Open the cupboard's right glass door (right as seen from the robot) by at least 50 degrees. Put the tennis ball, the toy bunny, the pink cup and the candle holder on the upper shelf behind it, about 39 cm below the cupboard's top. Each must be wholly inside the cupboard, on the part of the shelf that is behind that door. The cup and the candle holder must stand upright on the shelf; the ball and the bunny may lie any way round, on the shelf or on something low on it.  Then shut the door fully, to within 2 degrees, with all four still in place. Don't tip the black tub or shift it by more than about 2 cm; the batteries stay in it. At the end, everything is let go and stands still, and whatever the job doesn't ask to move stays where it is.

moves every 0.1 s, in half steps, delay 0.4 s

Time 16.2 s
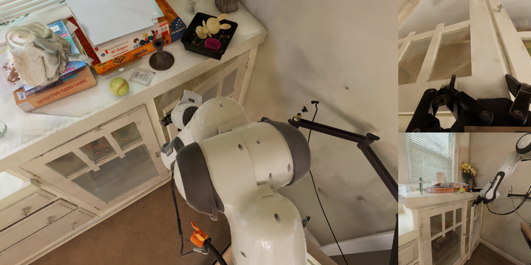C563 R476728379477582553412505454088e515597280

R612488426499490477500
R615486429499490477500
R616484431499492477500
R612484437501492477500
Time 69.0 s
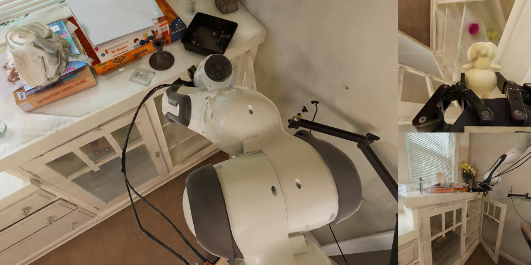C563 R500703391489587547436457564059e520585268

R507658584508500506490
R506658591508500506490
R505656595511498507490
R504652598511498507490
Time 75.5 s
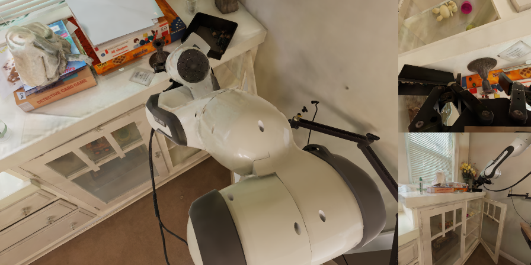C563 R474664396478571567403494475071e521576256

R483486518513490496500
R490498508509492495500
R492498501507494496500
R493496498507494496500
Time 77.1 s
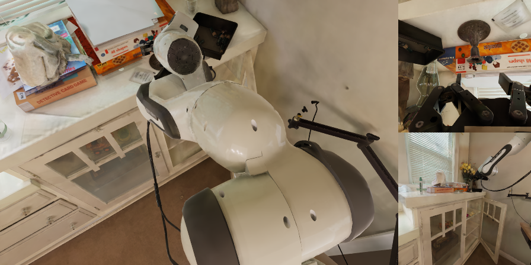C563 R467652403473560575406500466071e519578258

R498518511
R492540526
R486560541
R479572556
R474568568
R473556575
R474544574
R475534570
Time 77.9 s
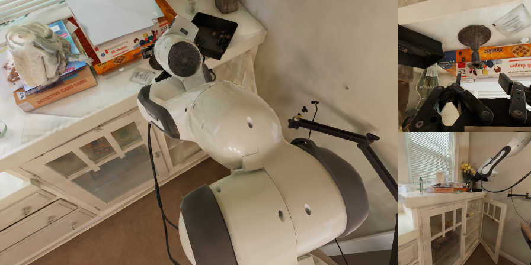C563 R467658404474561574406500466071e518580261

R481522555
R485512543
R488504534503500503460
R490500527503500503460
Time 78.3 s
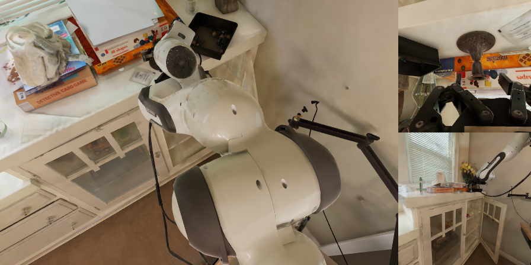C563 R465666411474562574406500466071e516585268

R493502523503500501460
R493504522501500502460
R494506519501500502460
R496506514501500502460
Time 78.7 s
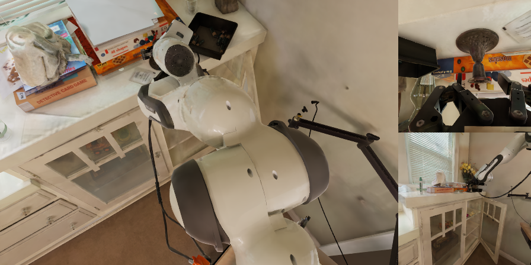C563 R464667414473561575406500466060e515588271

R502482499501500502460
R508460485498502501460
R511444475498500501460
R512428468
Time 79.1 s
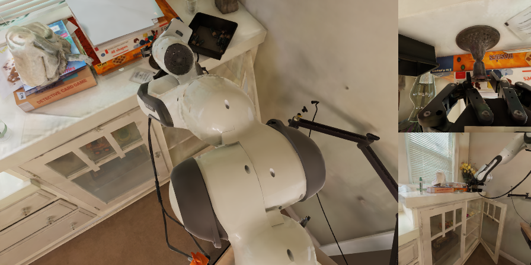C563 R463666416473560575406500466040e515589272

R512440468
R514458468
R512478468
R510490467495500497490
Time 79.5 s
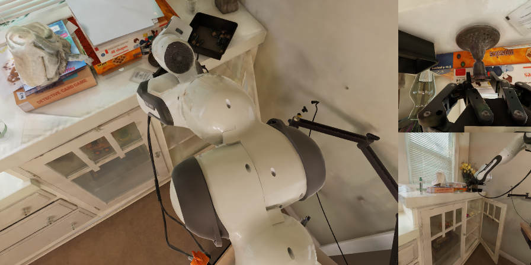C563 R462662417472559576406499466040e515588272

R511494469495500497490
R511492469
R510488473
R507488478
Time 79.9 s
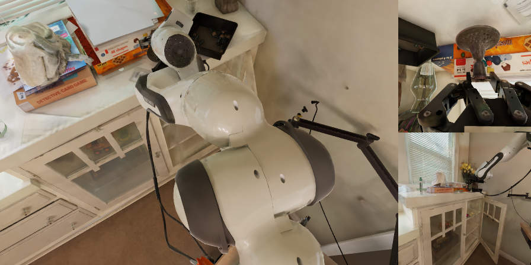C563 R463658416472558576406499466040e516586269

R506492485
R503498495
hold
R499504504
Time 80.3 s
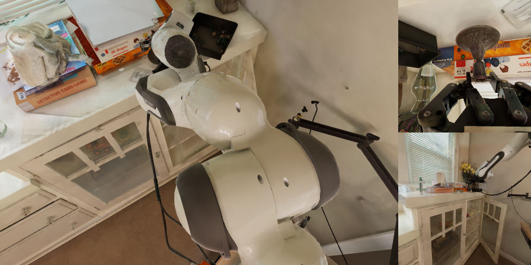C563 R464657413473560575406500466040e517585268

R498504507
R498502507
R496500508
R496500508
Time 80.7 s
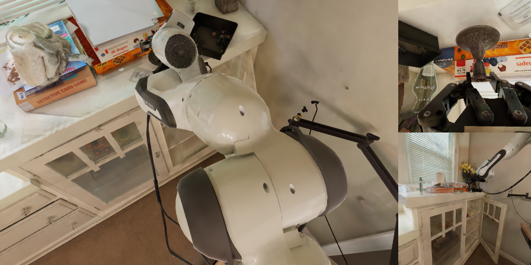C563 R465657412473561575406500466040e518583266

R496500508
R496500508
R498500507
R516498486496504499490
R534494463491506499490
R563490426484510497490
R589484389477512495490
R608480358473516494490
R619480339471516495490
R619512339468516494490
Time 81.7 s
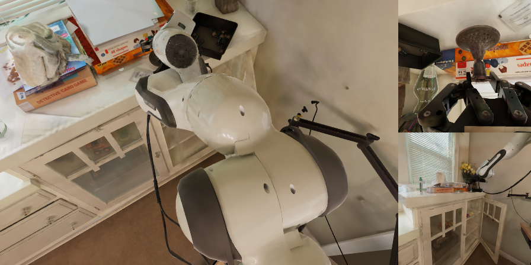C563 R467658410474562574405499468040e519581263

R618546344468516494490
R597596382472512493490
R577632417475508494490
R555654456479504494490
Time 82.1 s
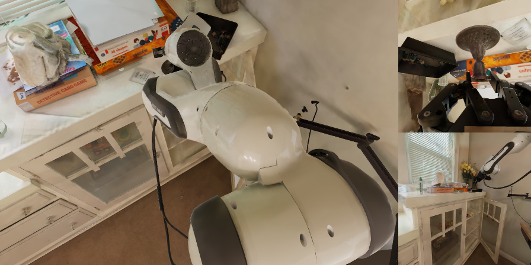C563 R481656395481572567403497475040e523574252

R541664484484502495490
R532664508490502497490
R528666520492500496490
R526666527495500497490
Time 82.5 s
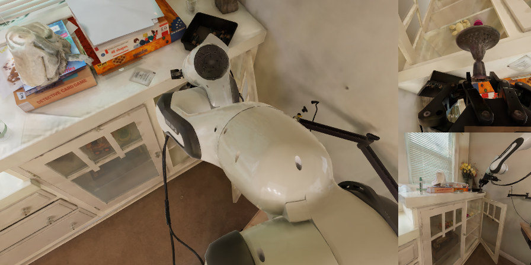C563 R493672381486582556402498480040e525572247

R522664535497498497490
R518660547502496499490
R514658554506496500490
R512656561511494502490
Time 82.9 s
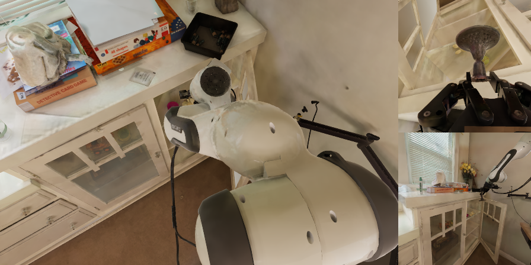C563 R498697380488586550402498480040e524578259

R510654566516492503490
R507648570520490504490
R505642572523488505490
R502636575525488506490
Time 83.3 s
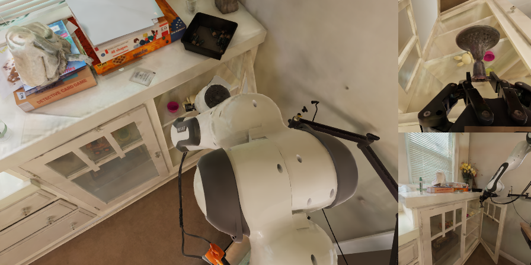C563 R500721384488586549403499478040e524591275

R499630577526488508490
R486606583530494509490
R473584589532500508490
R459556590532504508490
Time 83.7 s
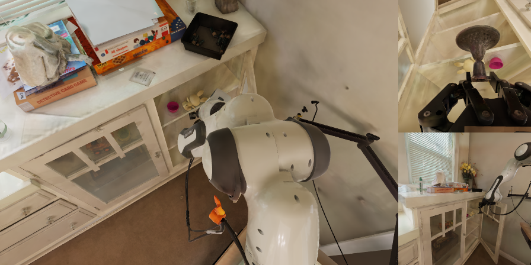C563 R502743392484582555404500473040e528610290

R449534587530504507490
R447516581527504506490
R450506578523504505490
R455502572518502504490
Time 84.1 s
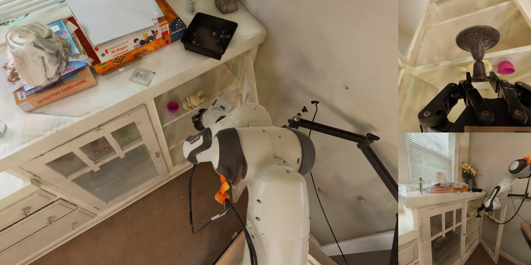C563 R502758401481575564404499473040e530630298

R459500567516502503490
R462502563513500502490
R461504560513500502490
R459506560511500501490
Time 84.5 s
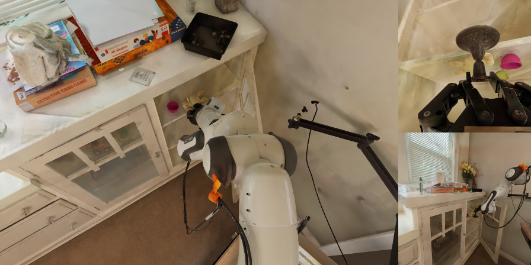C563 R495760411481568571403499474040e527643299

R457508559511500501490
R455508560509500501490
R454506558510498499490
R456506557508498499490
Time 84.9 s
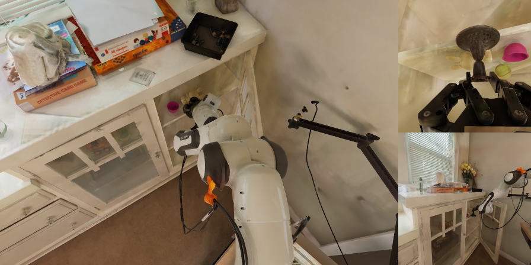C563 R492760419480564574403499475040e524651299

R458506557508498499490
R459506554508498497490
R460506551508498497490
R463512540506498498490
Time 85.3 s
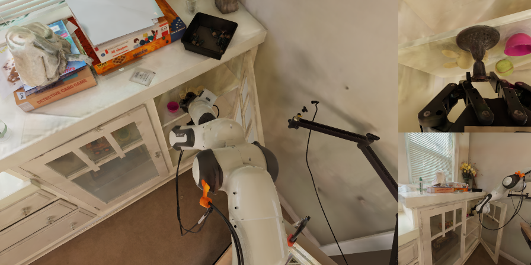C563 R487760427480562576403499475040e520659298

R465516529506498498490
R472514518506498498490
R476510510506498498490
R479502507506498498490
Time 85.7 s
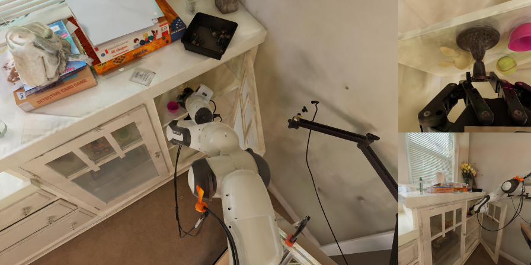C563 R484761433480562576403499475040e518668296

R480498505
R480498503504498499530
R479498501502498499530
R481498500502498499530
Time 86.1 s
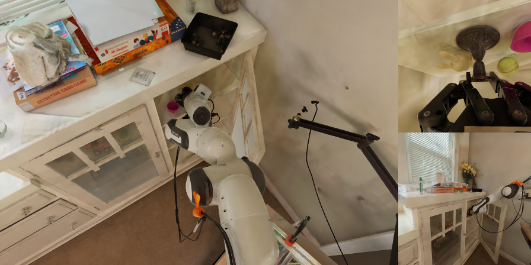C563 R483763435480561577403499475040e516676293

R487502498500500500523
R497506497498500501515
R503508497498502501506
R506506498
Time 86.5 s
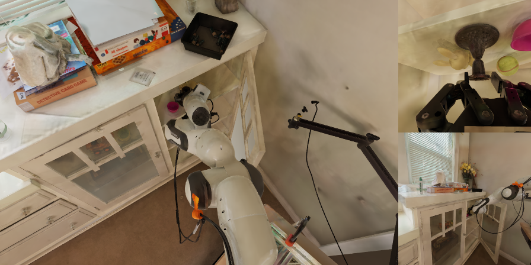C563 R481762436479559578403500474055e515678292

R506504498
hold
hold
hold
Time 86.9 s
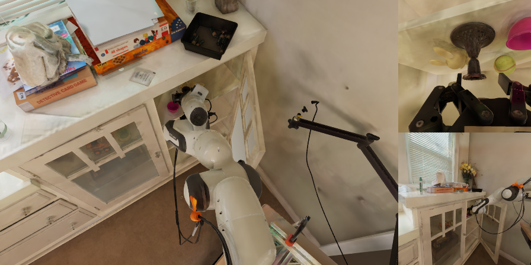C563 R480763436480559578403500475070e515679292

R502494493
R502490487
R504482475
R508472468
R513464458
R517458450
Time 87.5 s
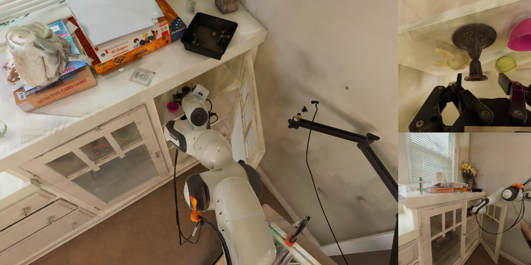C563 R480763435480560578403500475070e515677292

R519458437493498498500
R519458426489498499500
R522462410482498498500
R525464399476498498500
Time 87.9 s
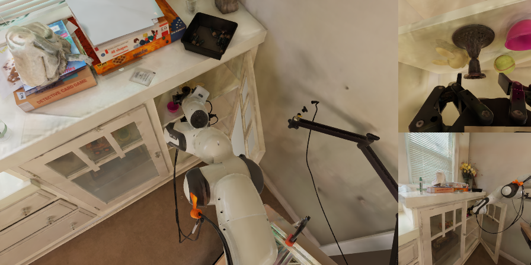C563 R481761433480558579403500475070e515670295

R530466384470498498500
R533464373465498497500
R538464356461496496500
R539462341456496494500
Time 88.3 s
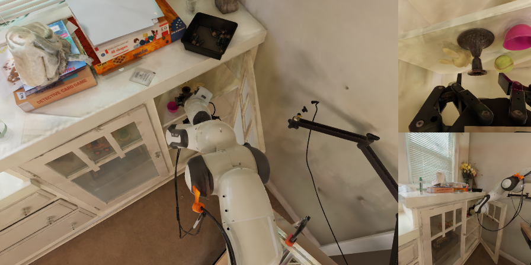C563 R485758426481562576403500476070e517655298

R543456327455494492500
R545450316456492489500
R547442309463486485500
R551436303469482483500
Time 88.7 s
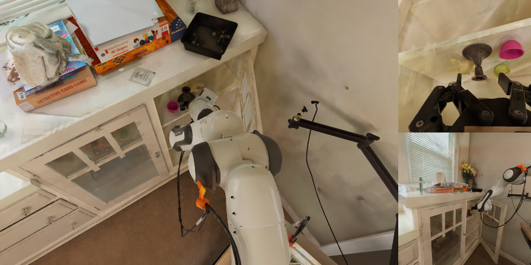C563 R492756414484573566403499477070e520637298

R553430300476474479505
R553426300480468477505
R554420298483464476507
R556416297483460476500
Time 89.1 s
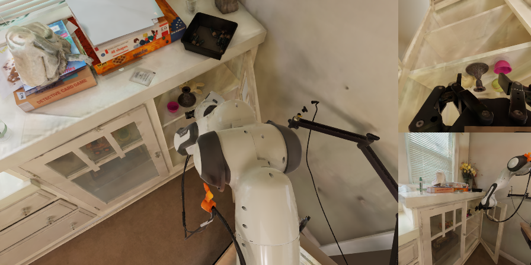C563 R500752395487584552403500476070e523618293

R555414295486460477505
R555414295486458477500
R553414296487458479505
R551414297487458479500
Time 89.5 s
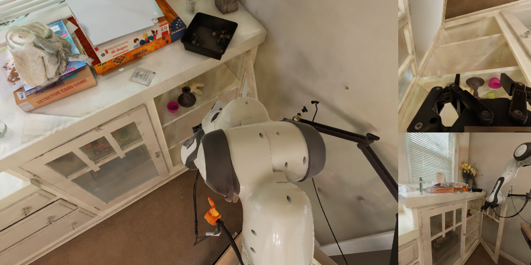C563 R509745372491589544407508464078e525601284

R558416303487460481505
R564420309487462481500
R582432331489472485500
R597444351491480486500
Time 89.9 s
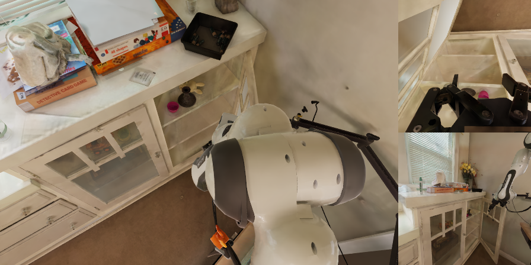C563 R518736349494593537415514450084e529586271

R610460382494494489500
R615476408497502491500
R610490437497506492500
R604498458498508494500
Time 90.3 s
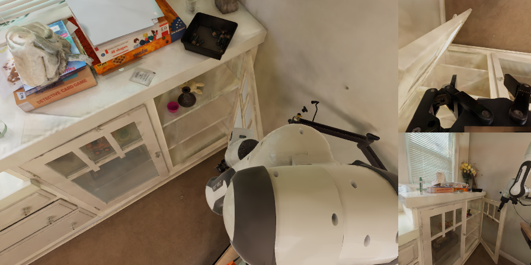C563 R531728329497595531421517441086e534576256

R570500500498498494500
R542502536501488496500
R506504568501478496500
R481510582499474498500
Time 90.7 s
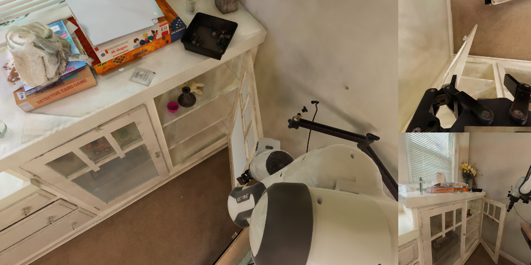C563 R552726320503595530417519448086e539572248

R460512564499478498500
R448512541500482500500
R440512516500486500500
R432508500500488500500
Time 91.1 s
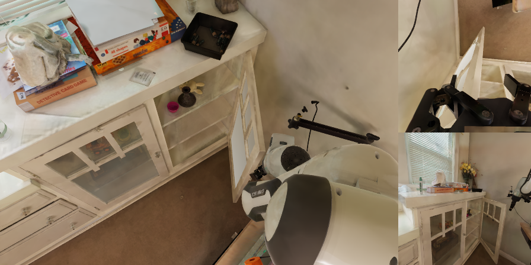C563 R559725328505595530419522446086e543574250

R427504495501490502500
R422500495503490503500
R413500493505492503500
R405500494508490504500
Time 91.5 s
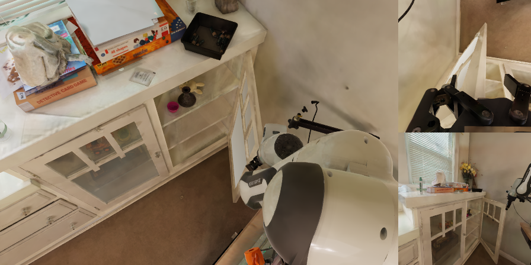C563 R554727334504595530422522442086e542576255

R385502497508490506500
R371504499511488507500
R359506508511488507500
R350506517513488506500
